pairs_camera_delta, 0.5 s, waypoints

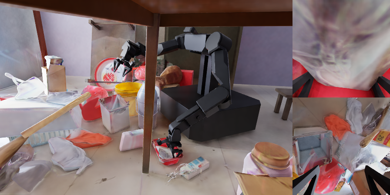R -187 -170 1251, -44 90 2, -62 -29 -72, 81. L 161 344 1114, -4 94 33, -20 -33 92, 93. Camera 731, 0 -94 -34

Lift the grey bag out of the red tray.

R: position x=-1 y=-1 z=+0 rotation rx=+0.5 ry=-0.2 rz=+0.1 grip=+1 | L: position x=-7 y=-2 z=+4 rotation rx=+0.7 ry=-0.6 rz=+0.5 grip=-1
